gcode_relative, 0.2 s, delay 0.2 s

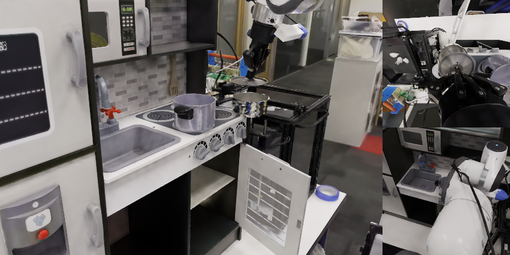R 622 -111 651, 24 -3 -97, 9 100 -1, 3. Camera 156 884 886, 53 -77 -36, -82 -58 1

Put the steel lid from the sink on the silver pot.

G91 G1 X0.1 Y0.8 Z-0.3 A0.0 B0.0 C0.0 S0.4
